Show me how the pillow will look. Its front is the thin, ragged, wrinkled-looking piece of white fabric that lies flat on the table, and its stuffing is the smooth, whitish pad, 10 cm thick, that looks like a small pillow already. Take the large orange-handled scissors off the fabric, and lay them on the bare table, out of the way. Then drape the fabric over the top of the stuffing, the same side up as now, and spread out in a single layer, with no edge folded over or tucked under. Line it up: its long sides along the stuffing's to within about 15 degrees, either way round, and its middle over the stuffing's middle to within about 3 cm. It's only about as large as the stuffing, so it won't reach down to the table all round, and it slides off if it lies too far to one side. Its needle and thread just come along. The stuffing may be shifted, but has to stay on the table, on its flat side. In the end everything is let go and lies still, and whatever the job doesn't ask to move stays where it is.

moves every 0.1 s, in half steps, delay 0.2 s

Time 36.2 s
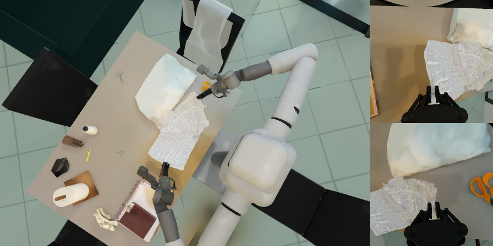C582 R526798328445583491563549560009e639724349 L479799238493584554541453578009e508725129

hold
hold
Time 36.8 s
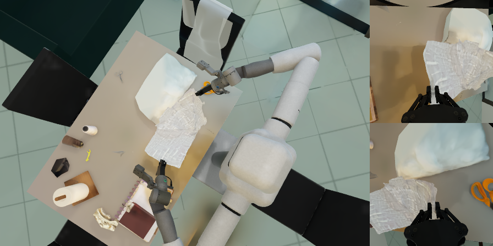C582 R525796330443582492563549560009e640723349 L477797239492582556542452577009e507726129

hold
hold
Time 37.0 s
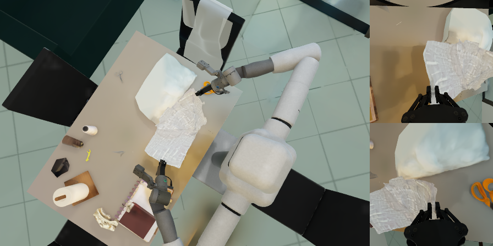C582 R525796330443582492563549560009e640723349 L477797239492582556542452577009e507726129

hold
hold
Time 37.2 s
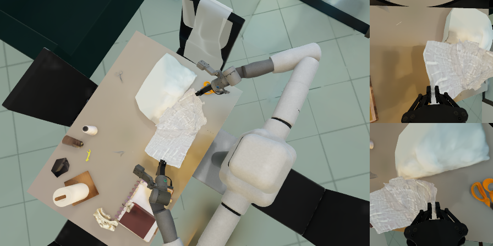C582 R525796330443582492563549560009e640723349 L477797239492582556542452577009e507726129

hold
hold
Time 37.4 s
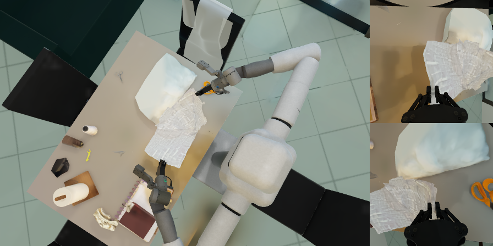C582 R525796330443582492563549560009e640723349 L477797239492582556542452577009e507726129

R491498527502500499492 L490498528498500501493
R483494554504502498492 L479496556497500504493
R477492564 L479486574
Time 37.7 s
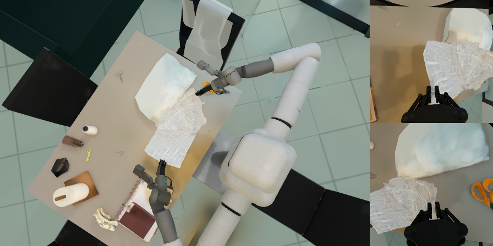C582 R525796332444582492563549560009e640723349 L476798240492584554542454578009e506732131

R476492562503502501492 L477486573502502504493
R477494564504502500492 L476490571
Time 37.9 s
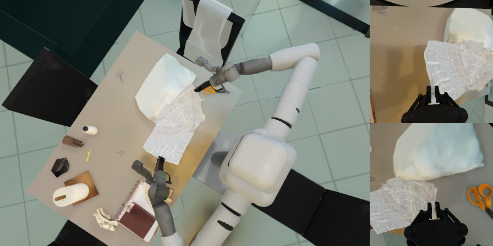C582 R522795338444583494564548560009e638724349 L474797247491583554543454578009e503742136

R477492561 L479490569
R478492563504502498492 L477492568499502503493
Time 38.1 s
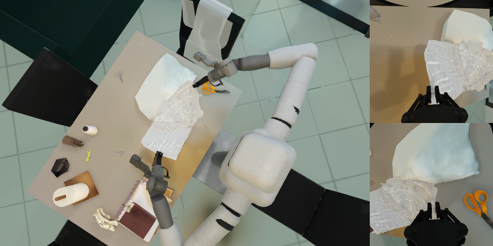C582 R520795345444583495564547561009e637725350 L471796254490584554543455578009e500750143

R477492566 L476492571
R477492561503502501492 L478492567499502503493
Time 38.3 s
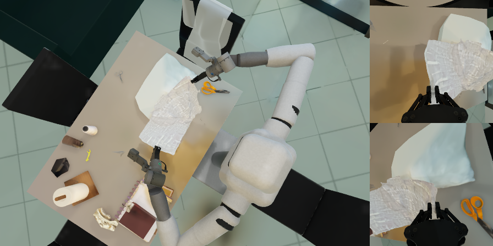C582 R518794351445583496565546561009e634726351 L468796260489584554544455578009e496755151

R478494563504504500492 L477492566497502504493
R477494564 L477494568e466494569
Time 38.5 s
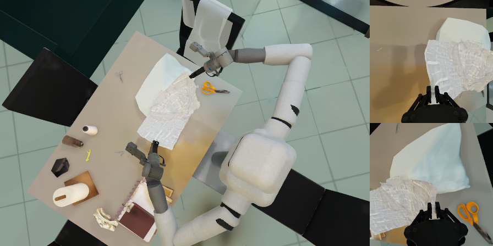C582 R516794357445583497565545561009e632728352 L466795267489584554544456578009e493758159

R477492561 L478492567499502503493e467484562
R478492563504502500492e471526504 L474494563
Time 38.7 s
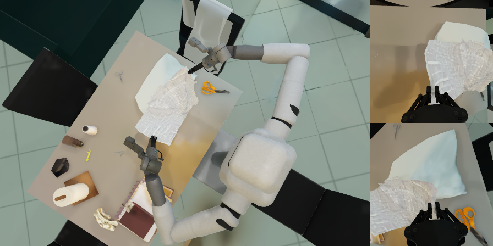C582 R514793363446584499566544561009e630729352 L464794274489584553545457578009e490758165

R477494566e466530504 L476496566497502504493
R477502557 L477498564
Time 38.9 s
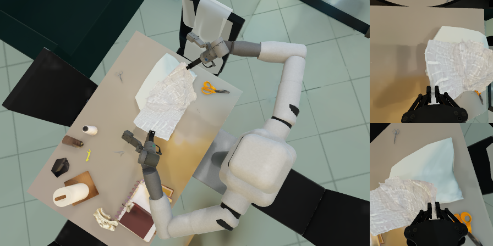C582 R512792370445584500566543561009e626731353 L461794281488584553546457578009e487758172

R478510558502504499492 L477504564497502504493
R476512562504504498492 L475514565496500505493e485482566
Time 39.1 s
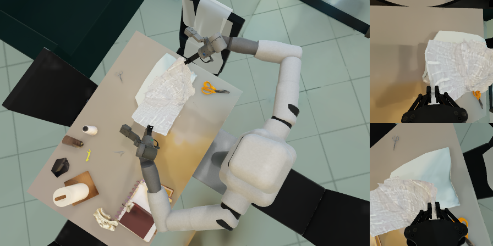C582 R510792376446584501567542561009e623733353 L459794287487584552547459578009e486758179

R476512555504502498492 L481516559e488480560
R479528547504502494492 L478532545493500504493
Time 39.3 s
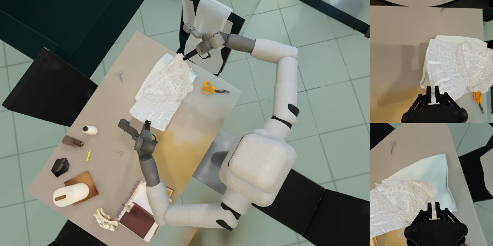C582 R508793383447584503568541561009e619735354 L456795294486585551547460579009e485757186

R480546540504502491492 L480550540488500504493
R483540524503500492492 L490542528489500501493
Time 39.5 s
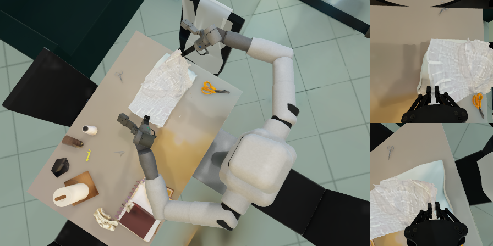C582 R506795388448585504569539561009e614737354 L453797298485585550548462580009e484756192

R490544516501500493492 L494542519491500500493
R490550516503502492492 L493550513491500500493
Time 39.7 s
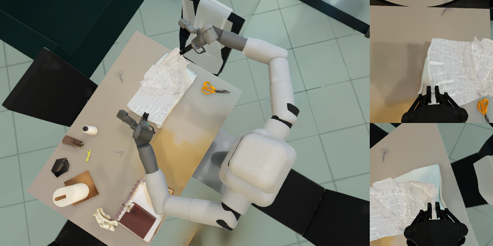C582 R504800391451587505570536562009e609738354 L452803302485587546548466581009e485755197

R496540506501502493492 L501540506495500498493
R497534499500500496492 L501534502495500498493
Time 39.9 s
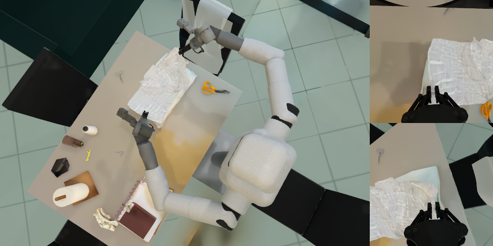C582 R503804393453588507572533561009e606740354 L451807303484589544548468582009e485756199

R500536500500500496492 L500536500
R501538497499500494492 L504536500495500498493
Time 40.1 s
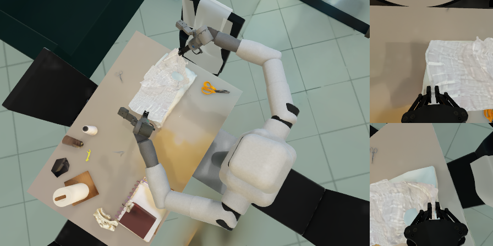C582 R503807393454589507572532561009e604741353 L450810303484589542547469583009e486756201

R501524497 L506522499
R502520499500500496492 L504518500
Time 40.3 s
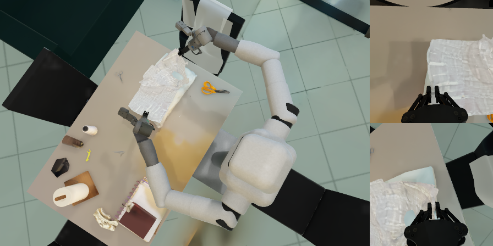C582 R502810393456589507573531561009e603741353 L451814303485590541547470583009e486757202

R502522499 L502520499497500499493
R501522497 L504522498
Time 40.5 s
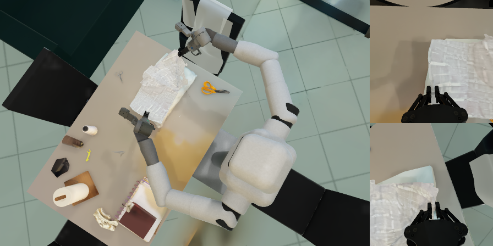C582 R503812393457590507573531561009e602742353 L451815303485590541547470583009e486757202

R504518498501500497492 L503516501496502500493
R504518498e492492502 L503516501e498492505
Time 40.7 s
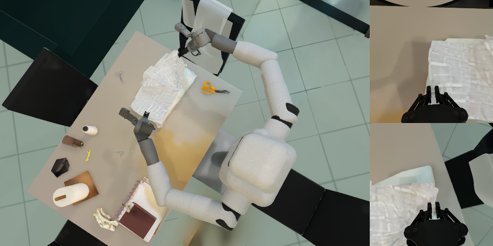C582 R502813393457590507573530561009e601742352 L451817303485590540546471584009e487757203

R501518497500500496492e490490503 L503514501
R501514502 L499512498
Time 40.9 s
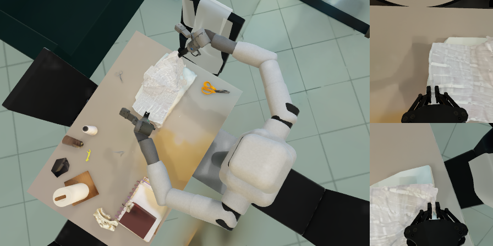C582 R503815393458591507573529561009e601742352 L451819303485591539547472584009e487757204

R501510502 L498512496497500499493
R502508499 L501508497
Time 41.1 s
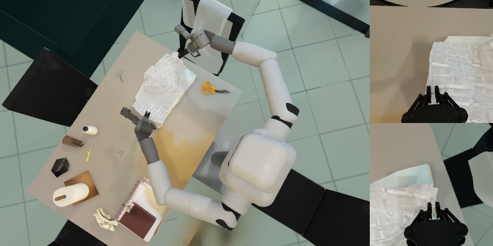C582 R503816393459591507574529561009e600741353 L451820304485591539547472584009e487757204

R502504499 L503502501
R502504499
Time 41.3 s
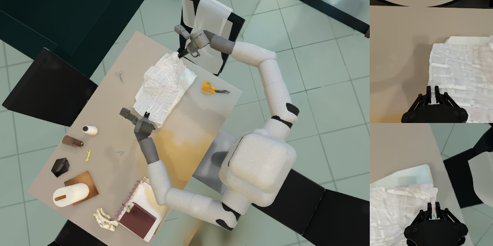C582 R503817393459591507574529561009e600741353 L451821303485591538546473584009e487757204

R502504499
R502504499
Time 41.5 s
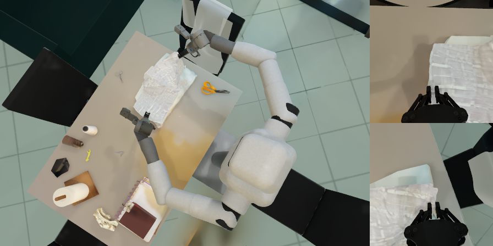C582 R503817393459591507574529561009e600741353 L451821303486591538547472584009e487757204

hold
hold
hold
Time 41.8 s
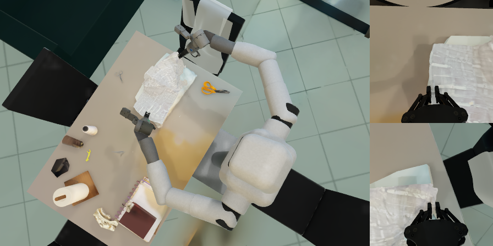C582 R503817393459591507574528561009e600741353 L451821303486591538547473584009e487757204

hold
hold
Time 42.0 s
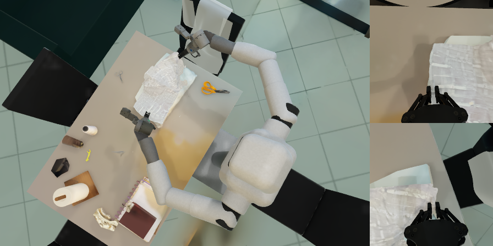C582 R503817393459591507574528561009e600741352 L451821303486592538547473584009e487757204

hold
R500500500500500500522 L500500500500500500523
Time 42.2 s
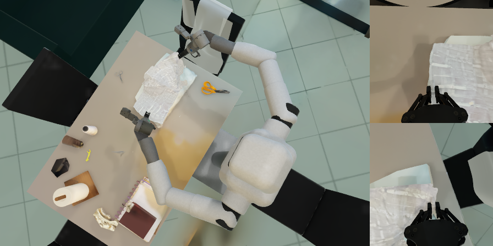C582 R503817393459591507574528561009e600741352 L451821303486592538547473584009e487757204

R500500500500500500522 L500500500500500500523
R504480507500500500517 L496480493500498500518
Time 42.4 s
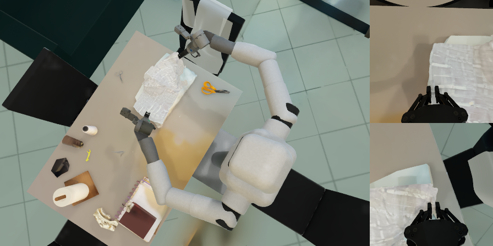C582 R503817393459591507574528561012e600741352 L451821303486592538547473584012e487757204

R509460513 L492462488
R529434521 L490438471
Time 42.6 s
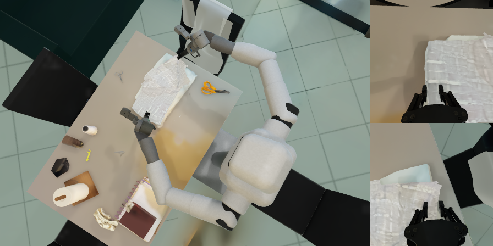C582 R503817393460591507574528561029e600741353 L452820302486592537547473584030e486756204

R546422524 L494426454
R547440521 L497442454
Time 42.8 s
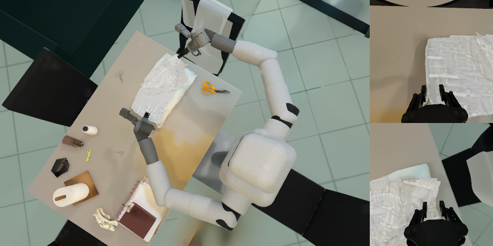C582 R506811394460591506574528561029e603739353 L451815300486592537546473585030e485755201

R533466512 L501466468
R524480503 L506482477
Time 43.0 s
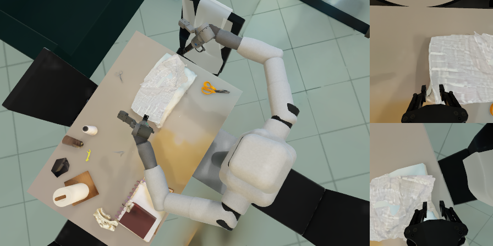C582 R511805397460591507574528561029e607736354 L451808295486592537546473585030e484754197

R520484503 L503486480
R517488502 L501488484
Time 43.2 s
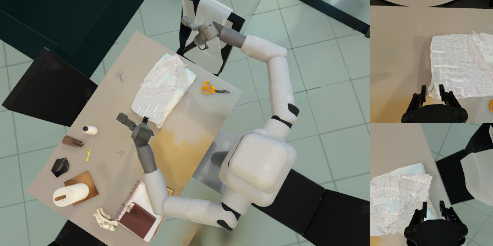C582 R513803397459591507574528561029e610735355 L451807292486592537547473584030e483754194

R514490502 L501490488
R513492503e510484502 L501492488e493486481
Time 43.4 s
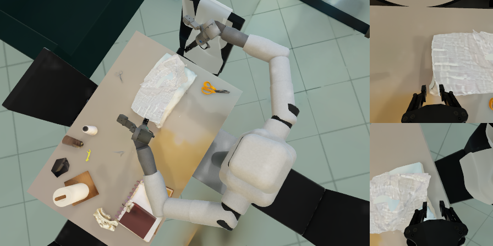C582 R515802397459591507574528561029e612734355 L452805291486592537547473584030e483754192

R513492503e508484503 L503492489e493482481
R512490505 L498492487
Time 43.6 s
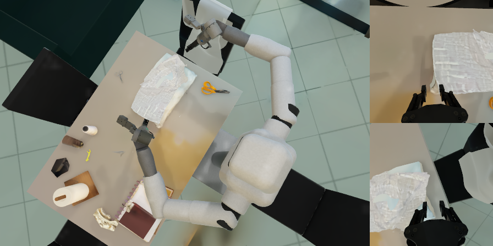C582 R516802397460591507574528561029e613733355 L452805290486592537546473584030e483753190

R510488502 L502492490
R507492501 L501494493
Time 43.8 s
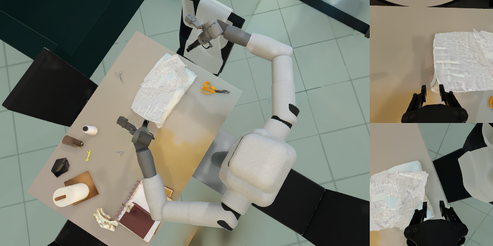C582 R518801398460591507574528561029e614732355 L452804289486592537546473584030e482751189

R503494501 L499496498
hold
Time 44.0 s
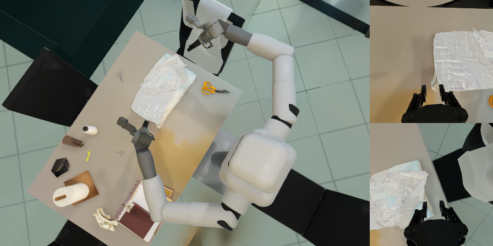C582 R519800398460591507574528561029e615732355 L453804288486592537547473584030e482751188

hold
hold
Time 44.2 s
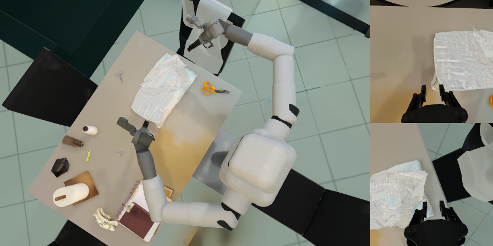C582 R518800398459591507574528561029e615732355 L453804288486592537547473584030e482751188

hold
hold
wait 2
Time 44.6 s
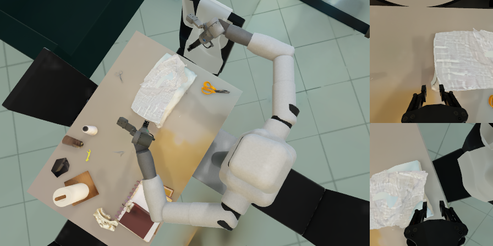C582 R519800398459591507574528561029e615732355 L453804288486592537546473584030e482751188

hold
hold
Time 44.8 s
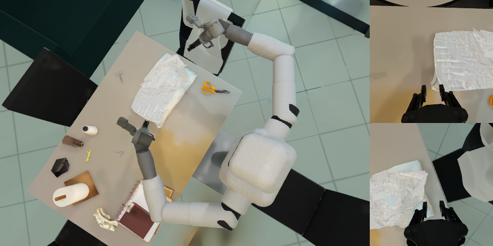C582 R519800398459591507574528561029e615732355 L453804288486592537546473584030e482751188

hold
hold
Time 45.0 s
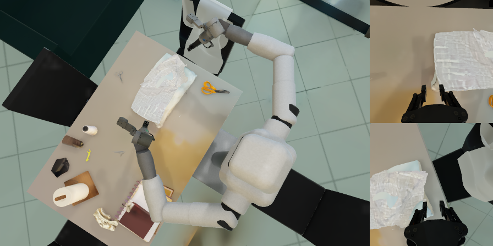C582 R519800398459591507574528561029e615732355 L452804288486592537546473584030e482751188

hold
hold
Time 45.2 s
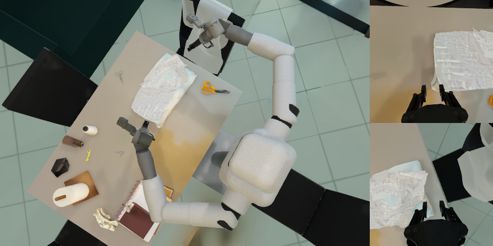C582 R519800398459591507574528561029e615732355 L452804288486592537546473584030e482751188

hold
hold
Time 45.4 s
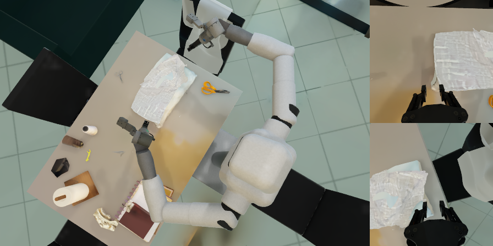C582 R519800398459591507574528561029e615732355 L452803288486592537546473584030e482751188

hold
hold
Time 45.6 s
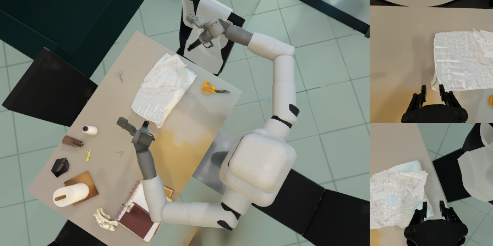C582 R519800398459591507574528561029e615732355 L452803288486592537546473584030e482751188

done
